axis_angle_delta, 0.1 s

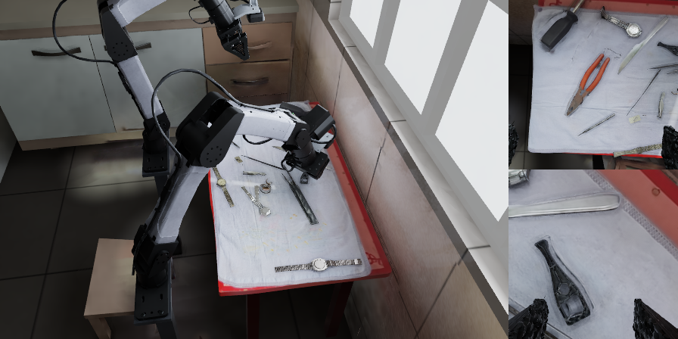R 442 35 51, 34 31 -89, 68 -73 1, 56. L 280 277 313, 48 0 -88, 2 -100 1, 94. Camera 149 -784 884, 11 71 -70, 99 -15 1

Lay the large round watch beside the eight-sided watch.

right position: 2.3 5.5 1.3; rotation: 0.45 -0.57 0.69 12.2; gripper: 5.7
left position: 0.0 0.0 0.0
